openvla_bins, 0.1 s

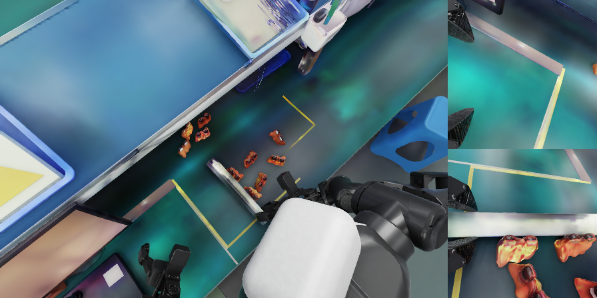R 139 249 948, -60 28 75, 63 -41 66, 38. L -220 342 853, -27 -25 93, 86 38 35, 92. Camera 1007, 0 -29 -96

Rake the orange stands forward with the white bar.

131 125 129 130 131 128 90 128 128 128 128 128 128 254
